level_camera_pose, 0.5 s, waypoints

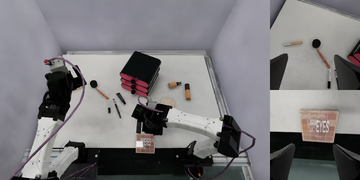R 59 839 252, -10 97 22, 99 12 -6, 69. L -305 646 457, -19 33 92, 96 -14 25, 88. Camera 965, 0 86 51, 100 0 0
R515710313490597522599512494069 L424661364481533592596486525088

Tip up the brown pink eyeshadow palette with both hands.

R513723288500599514600500496068
